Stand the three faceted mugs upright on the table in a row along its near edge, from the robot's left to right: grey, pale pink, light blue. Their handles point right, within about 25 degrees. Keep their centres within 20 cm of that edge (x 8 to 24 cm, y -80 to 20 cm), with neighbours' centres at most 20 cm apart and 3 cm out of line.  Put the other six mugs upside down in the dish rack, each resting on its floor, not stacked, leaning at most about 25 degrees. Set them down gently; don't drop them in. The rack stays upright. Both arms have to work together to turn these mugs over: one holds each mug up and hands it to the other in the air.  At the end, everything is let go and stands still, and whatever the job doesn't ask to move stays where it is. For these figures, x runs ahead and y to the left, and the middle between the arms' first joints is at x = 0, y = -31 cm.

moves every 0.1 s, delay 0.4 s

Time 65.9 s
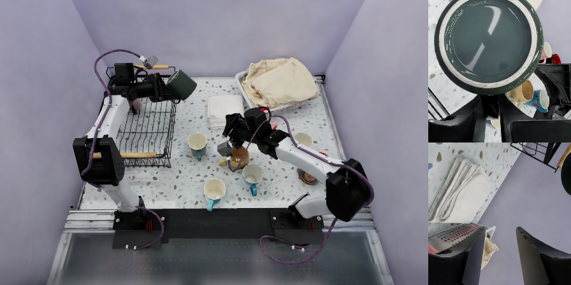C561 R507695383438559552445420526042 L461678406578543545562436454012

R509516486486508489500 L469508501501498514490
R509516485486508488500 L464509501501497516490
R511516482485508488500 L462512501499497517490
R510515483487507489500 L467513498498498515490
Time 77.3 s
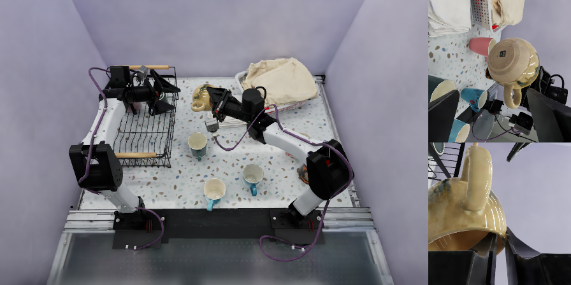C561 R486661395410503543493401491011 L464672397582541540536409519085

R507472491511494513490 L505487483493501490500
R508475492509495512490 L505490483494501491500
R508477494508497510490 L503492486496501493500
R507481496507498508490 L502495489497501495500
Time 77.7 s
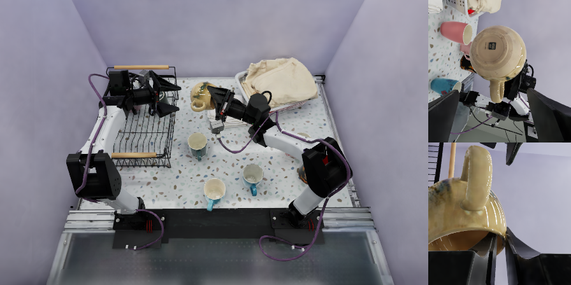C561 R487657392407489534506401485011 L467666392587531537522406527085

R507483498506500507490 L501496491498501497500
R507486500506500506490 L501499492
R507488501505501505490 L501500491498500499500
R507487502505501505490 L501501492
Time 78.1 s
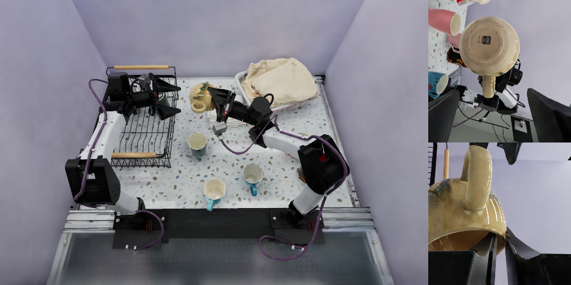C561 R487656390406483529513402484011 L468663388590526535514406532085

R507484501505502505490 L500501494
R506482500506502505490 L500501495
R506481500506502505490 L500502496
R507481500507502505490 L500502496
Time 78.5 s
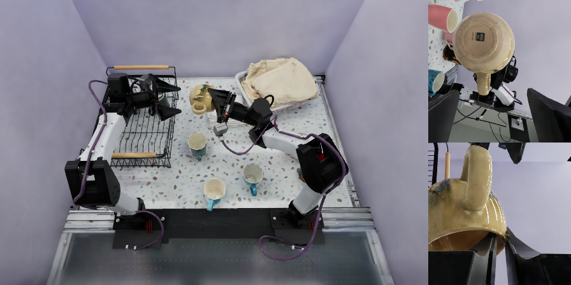C561 R487658390405483528513402485011 L468662387591524535512407533085

R507481500507502506490 L500501496
R506481500506502505490 L500500497
R505485500505502504490
R503490501503501503490
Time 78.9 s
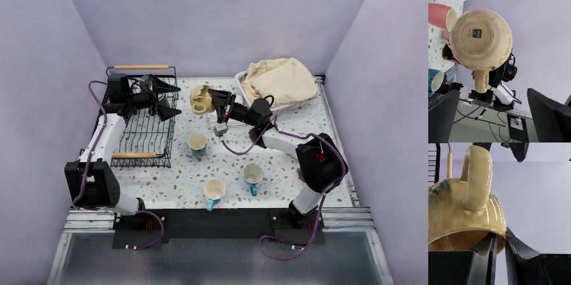C561 R487658390405483528514402486011 L469662386591524535512407534085

R502493501 L500502500
R502496502 L500502500
R501498502 L500502500
R500500502 L500502500
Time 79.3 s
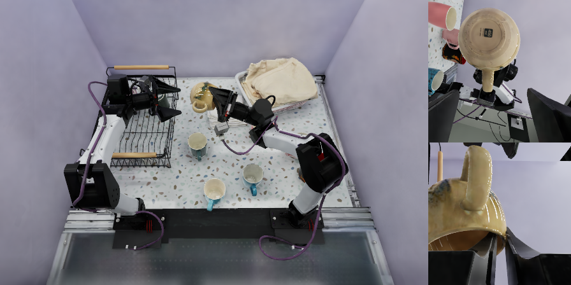C561 R488655390406478527517403481011 L469662385591524535512406533085

R500500502
R500501502
R500501502
hold
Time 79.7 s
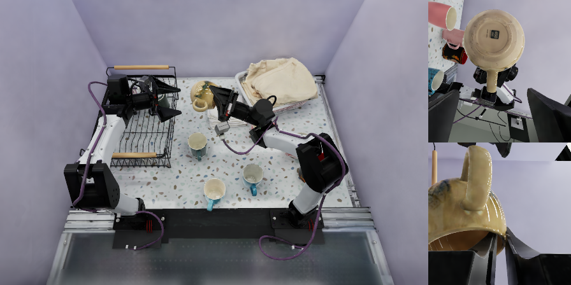C561 R489653390407477527518404480011 L469662385591524535512406533085

hold
L503498504502499499500
L506496508505498498500
L515496508508497497500
L521496509510496496500
L526497507510496497472
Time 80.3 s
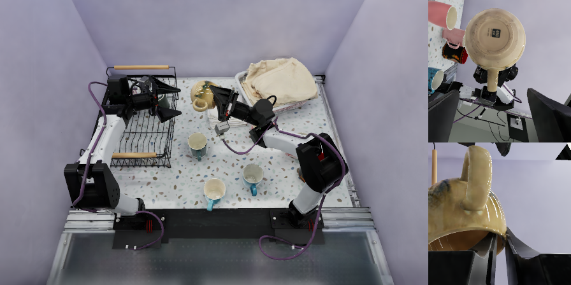C561 R489654390407477527518404480011 L469662385591524534512407534085

L527495506509495497472
L517491507509495498480
L515490507508494498500
L512489508507494498500
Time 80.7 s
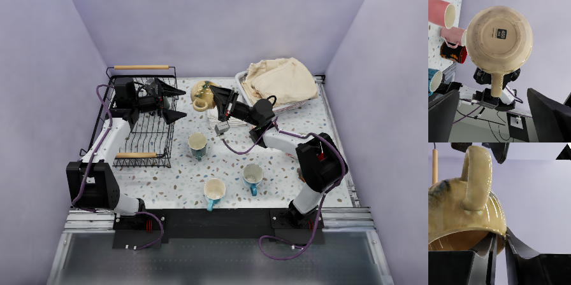C561 R489654390407477528518404480011 L474665384592522533510406533081

L513490507506495499500
L513490505505496499500
L509490506505496499500
L507490506505496499500
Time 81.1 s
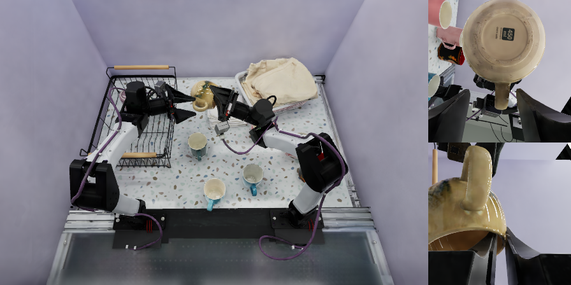C561 R489654390407477528518404480011 L482667384592520533509405531058

L507491506505496499500
L506491506505496499500
L506491505505497499500
L505492505505497499500
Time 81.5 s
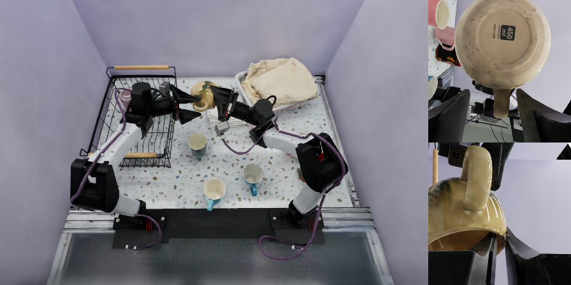C561 R489654390407477528518404480011 L486667383592520533509405531058

L503492505504497499500
L501492506504497499500
L499492507504496499500
L499492508504496499500
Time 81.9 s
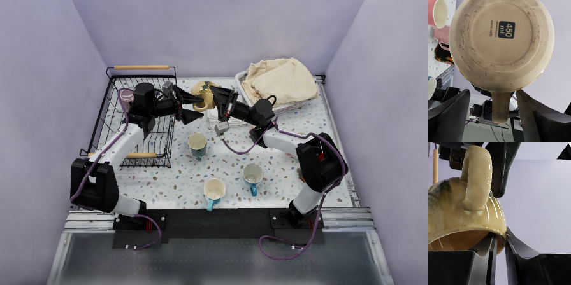C561 R489654390407477528518404480011 L489666382592520533510405530058

L499492508504496499500
L499492507504496499500
L499492506504497499460
L499493504504498499460
L500495503503499499460
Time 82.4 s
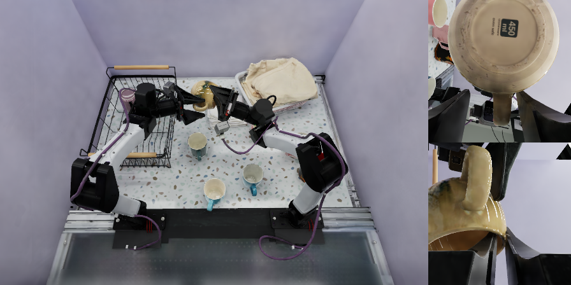C561 R489654390407477528518404480011 L489666382592520533510405530058

R500497498 L500498501501500500480
R500496498 L500499501500500500483
R500496498 L500499500500500500483
R500496498 L500499501500500500483
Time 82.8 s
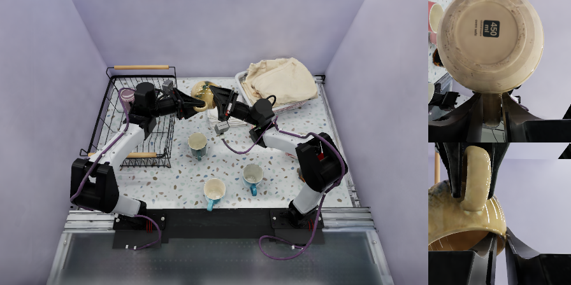C561 R489655391407478528517403481011 L489665383591518536508404527018

R500496499
R501496499
R501496499
R500497499
R500497499
R500497499
R501497499
R501497499
R501498499
R501498499
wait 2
R500499499501500500540
R500499499500500500540
R500500499500500500540
R499511502496500497515 L500498499
R498513503496500497511 L500498499
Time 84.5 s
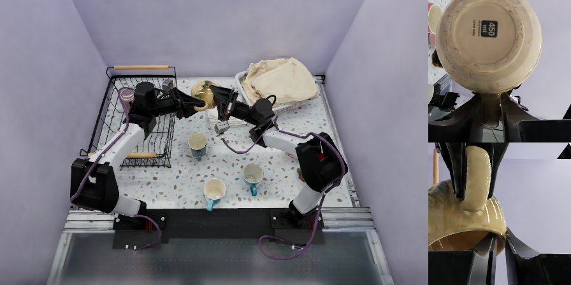C561 R489654391407477528518404480013 L489664384591518536508404527017

R498514503496500497505 L500497499
R497516503495500497500 L500497499
R497516504495500497500 L500497499
R498515504495500497500 L500497499
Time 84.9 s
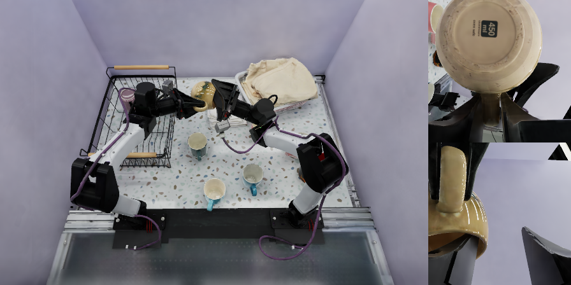C561 R490650390408473527521405476059 L489665384591519536509405529017

R498514504496500497500 L500497499
R498513503496500497500 L501497499
R502511499497499498500 L497498499502501500490
R506509497 L493500500501501502490
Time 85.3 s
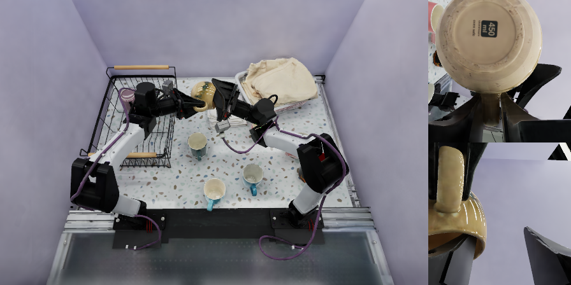C561 R490650390407474527520405477062 L489665384591519536509405529017

R517513494494500499480 L485502503501498505490
R527516492490501498480 L477504505501496509490
R537515489483503499486 L470503507502493513490
R541513487478504499500 L468500506504492515490
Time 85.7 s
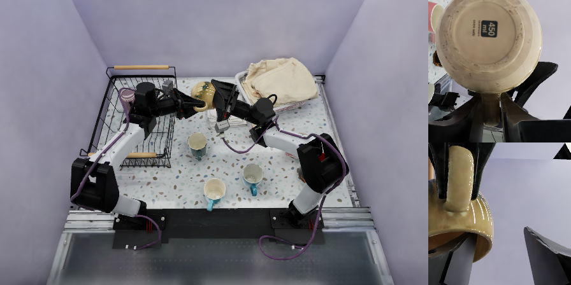C561 R489652390407476528518404479062 L489665384591519536509405529017

R541514485474505500500 L468500503506492517490
R541519486471506500500 L468500500507492519490
R540526488469507500500 L467500498507492520490
R540533491466508500500 L467500497507492521490
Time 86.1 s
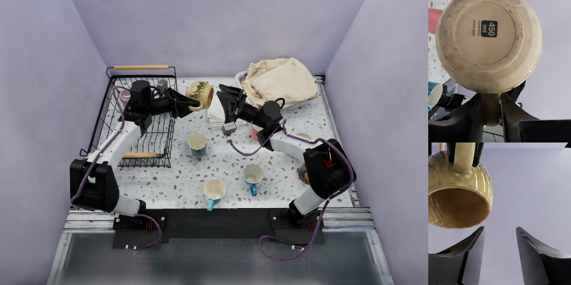C561 R498656390408480535516402486042 L483668387588526540514406531017

R540537491465509501500 L466501496506493522490
R540540491465509502500 L466503495505493522490
R539542490465510502500 L465505494505494522490
R538543489465510502500 L465506493504494522490
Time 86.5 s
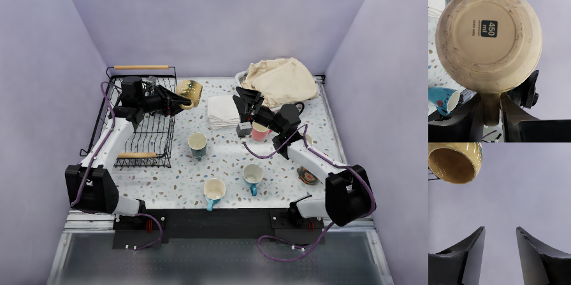C561 R514655385412488547516402506042 L473669389578539549528408528017

R536544486465510503500 L464506492504495523490
R535544484466510503500 L464505493504495523490
R533543483467510504500 L463505493504496523490
R532542481467510505500 L463506492503496523490
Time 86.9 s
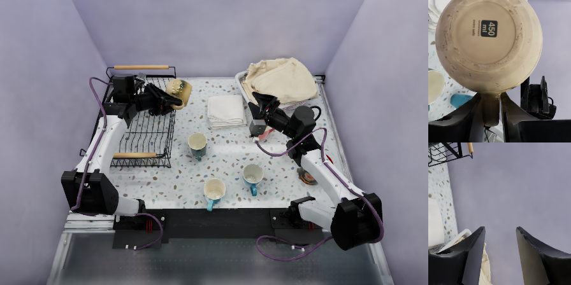C561 R526659384418498557520405525042 L465671390568549555541413527017

R530539480468510505500 L462507492502496523490
R529536478469510506500 L462508493502496523490
R527531476471510506500 L461509493501495523490
R526526475473510506500 L460510494501495523490
